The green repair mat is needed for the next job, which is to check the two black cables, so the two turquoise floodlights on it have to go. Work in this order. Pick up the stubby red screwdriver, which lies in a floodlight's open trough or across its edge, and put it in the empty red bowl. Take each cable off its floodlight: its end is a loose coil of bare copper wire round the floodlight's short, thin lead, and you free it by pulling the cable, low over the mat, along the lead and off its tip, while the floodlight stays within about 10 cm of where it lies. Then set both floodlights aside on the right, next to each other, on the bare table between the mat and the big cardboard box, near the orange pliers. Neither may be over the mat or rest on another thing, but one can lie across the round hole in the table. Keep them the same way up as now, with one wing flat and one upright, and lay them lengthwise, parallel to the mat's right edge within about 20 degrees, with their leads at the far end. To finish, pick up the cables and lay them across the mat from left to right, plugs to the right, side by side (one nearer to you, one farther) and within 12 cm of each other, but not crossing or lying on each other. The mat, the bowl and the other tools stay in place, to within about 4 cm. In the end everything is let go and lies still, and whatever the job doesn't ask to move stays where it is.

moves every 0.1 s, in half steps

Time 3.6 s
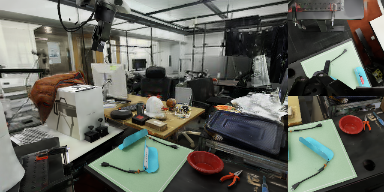C513 R450491411470595495451489586089e381416336

R501524516497498496460
R501550534496496490460
R503564544496496488460
R504576550494494485460
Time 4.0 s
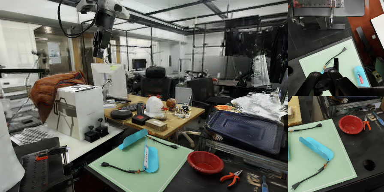C513 R450497415473596494448491585059e382416338

R506580550491496483460
R508582551491496481468
R508562539494498485479
R510564539494496485489
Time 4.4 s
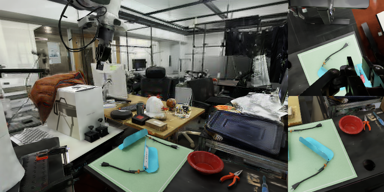C513 R449508422479597490445497584022e385415342

R513566543493496483500
R512574549491496481500
R508562539494498485500
R509564543494496485500
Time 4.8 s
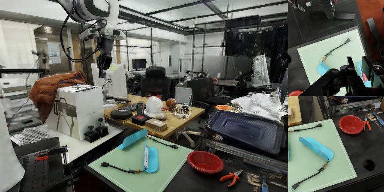C513 R449518429486598487443503582022e390415347

R511568545494496485500
R512574551491496483500
R509562541494498487500
R509564545494496487500
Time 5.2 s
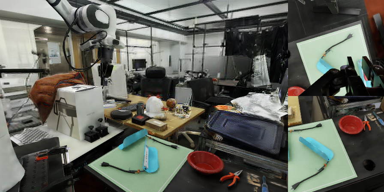C513 R450528435492598484441508580022e395416353

R512566551494496485500
R513572557493496483500
R510558551494498487500
R511560555494496487500
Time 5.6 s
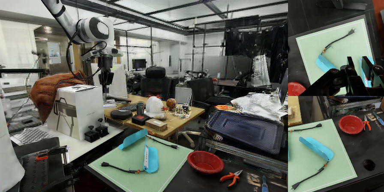C513 R450538440499598480439515578022e401418360

R513564559494496485500
R514572565493496483500
R511560557496498486500
R511564559496498488500
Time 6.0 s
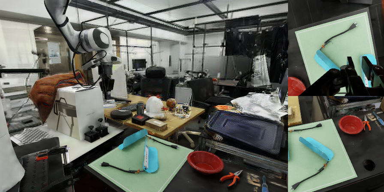C513 R450547447506597477438522576022e407421368

R514566561494496487500
R515572567494496485500
R511560559496496488500
R512566561496498488500
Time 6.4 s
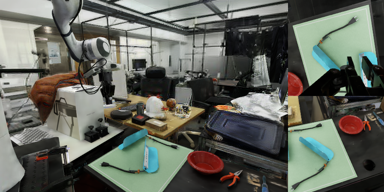C513 R450557453511596474437527573022e413426377

R516568562494496487500
R517576566494496485500
R515562556494498487500
R513566559494498487500
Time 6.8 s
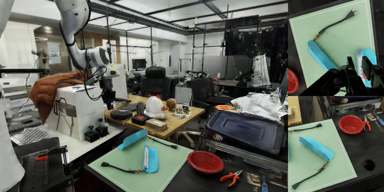C513 R450567460517594472437533570022e417433386

R518568560494498485500
R518574564491496483500
R516560552492498485500
R516564552490498485500
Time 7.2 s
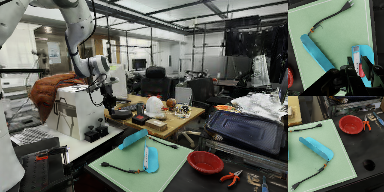C513 R450577467523593470437537568022e419441395

R519566554489498483500
R520572560489496482500
R518558550489498483500
R516562552489498483500
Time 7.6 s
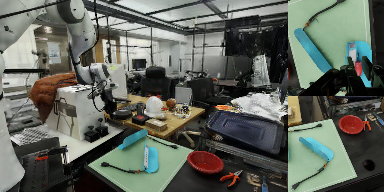C513 R450586474528590467437543565022e419451404

R519564554489498483500
R521564555489496483500
R520558549489496483500
R519552546492498485500
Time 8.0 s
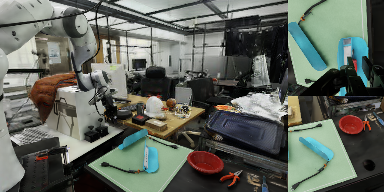C513 R450596480533587464438549561022e418462411

R518542540492500485500
R518532536494500487500
R517526530494500487500
R516520526494500489500
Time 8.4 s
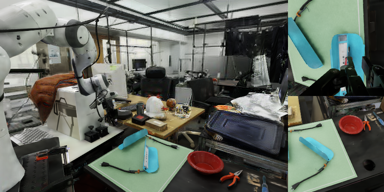C513 R451601484536585463439552559022e416470416

R516516522496500488500
R515514520496500490500
R517512518496500490500
R515512516494500491500
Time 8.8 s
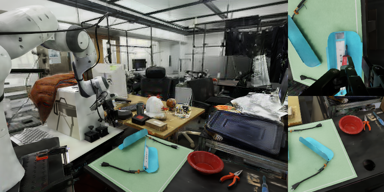C513 R451604486538585462439553559022e416475417

R514508514494500491500
R514504510497500492500
R513500508497498492500
R515496504497498492500
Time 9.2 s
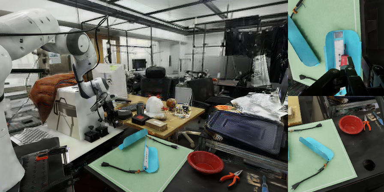C513 R451606487539584462440554559022e415477418

R515494504497500492500
R513494504497500494500
R509496503
R504498501
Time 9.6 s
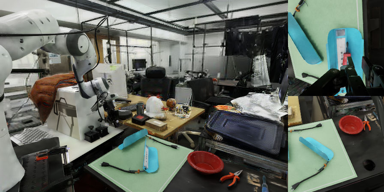C513 R452605488540583461441556558022e415478418

hold
hold
hold
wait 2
R517522491502498502495
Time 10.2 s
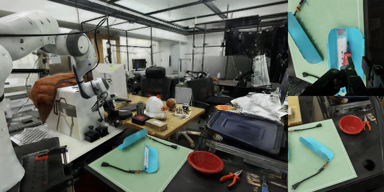C513 R453605488541582461441557558021e415479419

R534546482505496503495
R535552480505496505500
R541568477507496509500
R545574475510494513500
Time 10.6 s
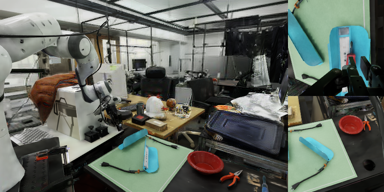C513 R458611485542582461441557558017e417482419

R545576475510492513500
R540572473510492513500
R531564477508492511500
R521554482508492511500
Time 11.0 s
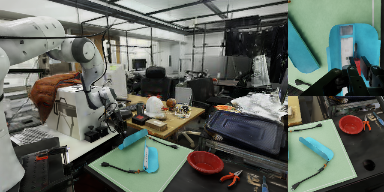C513 R466622480540584464439554558017e421486418

R514544488506494509500
R511536490506494509500
R505526495505494507500
R506524499505494507500
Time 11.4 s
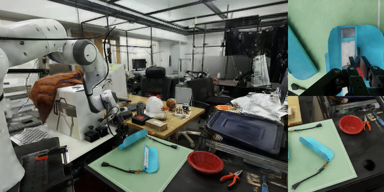C513 R468626478539585465438553558017e423488417

R504522499505494507500
R504524499505496507500
R506524499505496507500
R508526499505496507500
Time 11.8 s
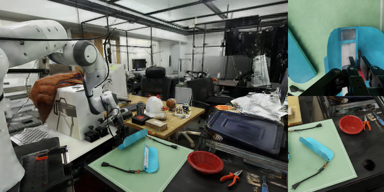C513 R468628477539585465438553558017e423489417

R506524501505496507500
R505518505505496507500
R503514508505496507500
R502510510505494507500
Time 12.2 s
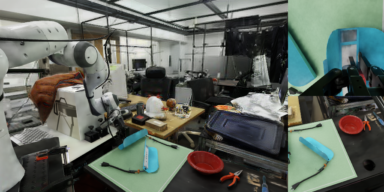C513 R469630476539585465438553558017e424490417

R502510510505494507500
R501508508505496505500
R501508504505498505500
R500506502
